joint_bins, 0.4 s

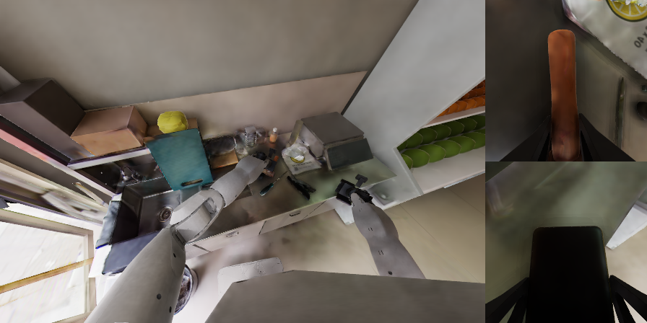R joints 20 -24 -20 98 -54 -35 -36, 428 -613 36, 51 -48 -72, -69 -72 0, 79. L joints 46 4 -68 -55 54 43 1, 658 -216 42, 28 -52 -81, -70 -69 19, 28. Torso joints -214. Base. Head -8 52. Camera 167 52 778, 60 -9 -79, -15 -99 0

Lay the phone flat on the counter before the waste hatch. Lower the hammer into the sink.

153 118 130 169 132 123 147 110 116 171 136 60 130 122 122 0 128 128 128 128 128 128
